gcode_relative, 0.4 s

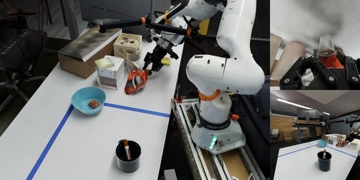R 536 172 49, -24 57 -79, -92 -39 0, 57. Camera -671 390 987, 74 -9 -66, -12 -99 0

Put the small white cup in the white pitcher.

G91 G1 X0.0 Y0.0 Z0.0 A0.0 B0.0 C0.0 S0.0
